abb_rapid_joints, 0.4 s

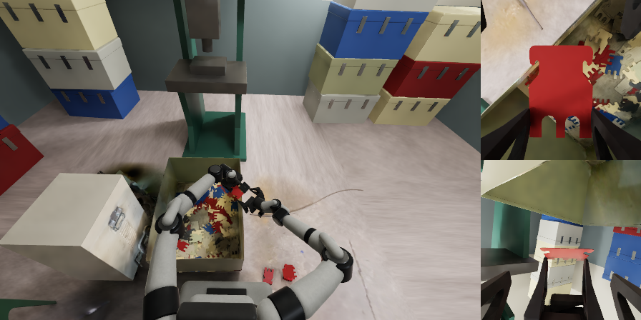R joints -78 55 -87 -99 -110 8 6, 523 -77 488, 66 66 -35, -74 66 -16, 88. L joints -86 10 -66 -53 -1 -7 -78, 571 -14 492, 9 -12 -99, -76 64 -15, 53. Camera -45 -35 1349, 69 -1 -72, 2 -100 3
T_ROB_R: MoveAbsJ [-78.1,55.1,-86.6,-99.2,-110.0,7.5,5.9], vmax, fine, tool0;
T_ROB_R: g_MoveTo 88.2;
T_ROB_L: MoveAbsJ [-86.2,9.9,-66.1,-52.9,-0.6,-7.2,-78.4], vmax, fine, tool0;
T_ROB_L: g_MoveTo 52.8;

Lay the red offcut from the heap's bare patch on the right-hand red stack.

T_ROB_R: MoveAbsJ [-77.9,54.9,-86.6,-99.1,-110.1,7.6,6.4], vmax, fine, tool0;
T_ROB_R: g_MoveTo 89.7;
T_ROB_L: g_MoveTo 42.2;
